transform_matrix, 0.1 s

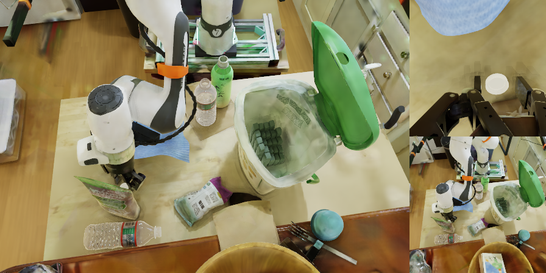R 627 -280 20, 20 -11 -97, 49 87 0, 43. Camera 881 -47 822, -45 0 -89, 1 100 -1
matrix: -0.847 0.494 0.196 0.627 0.480 0.870 -0.114 -0.280 -0.227 -0.002 -0.974 0.020; gripper: 0.043

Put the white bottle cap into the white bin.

matrix: -0.842 0.493 0.219 0.633 0.477 0.870 -0.124 -0.283 -0.251 0.000 -0.968 0.016; gripper: 0.044
